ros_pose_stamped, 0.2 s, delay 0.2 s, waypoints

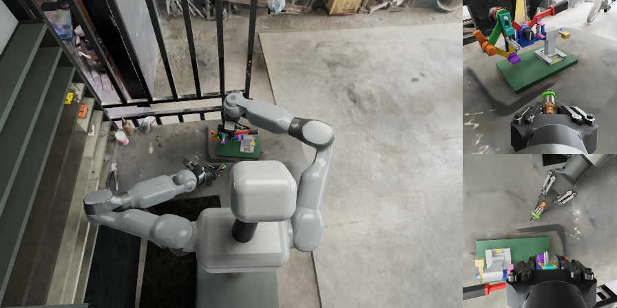R 522 61 188, 9 15 -98, 9 98 16, 36. L 425 84 46, 56 -54 -63, -68 -73 2, 24. Camera -184 39 1283, 49 -1 -87, -2 -100 0
right_pose: {position: {x: 0.5220, y: 0.0608, z: 0.1876}, orientation: {x: 0.051, y: 0.995, z: 0.079, w: 0.040}}
right_gripper: {position: 0.0360}
left_pose: {position: {x: 0.4253, y: 0.0837, z: 0.0458}, orientation: {x: 0.841, y: -0.326, z: 0.399, w: 0.167}}
left_gripper: {position: 0.0236}

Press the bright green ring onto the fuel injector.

right_pose: {position: {x: 0.5218, y: 0.0615, z: 0.1878}, orientation: {x: 0.054, y: 0.995, z: 0.076, w: 0.042}}
right_gripper: {position: 0.0358}
left_pose: {position: {x: 0.4242, y: 0.0831, z: 0.0426}, orientation: {x: 0.829, y: -0.370, z: 0.392, w: 0.148}}
left_gripper: {position: 0.0000}
